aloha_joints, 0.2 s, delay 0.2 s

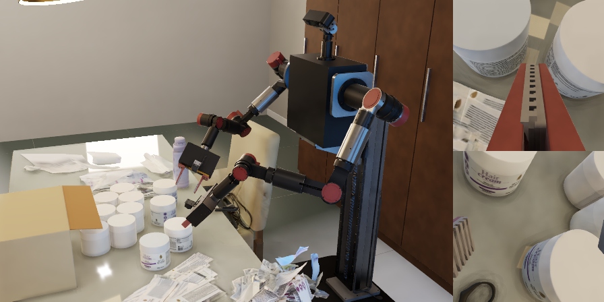R joints 137 -84 -125 -77 32 67 -34, 539 -68 166, 59 43 -69, 80 -46 39, 70. L joints -121 -81 130 -81 -31 58 1, 612 185 144, 49 -46 -74, -62 -78 8, 0. Camera 985 1617 941, -32 -88 -34, -94 34 0
[-2.109, -1.409, 2.264, -1.422, -0.540, 1.016, 0.010, 0.00, 2.392, -1.472, -2.174, -1.335, 0.554, 1.161, -0.593, 1.00]

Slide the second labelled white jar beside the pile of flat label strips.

[-2.250, -1.499, 2.271, -1.156, -0.667, 0.991, 0.151, 0.00, 2.464, -1.658, -2.244, -1.012, 0.465, 0.922, -0.594, 1.00]
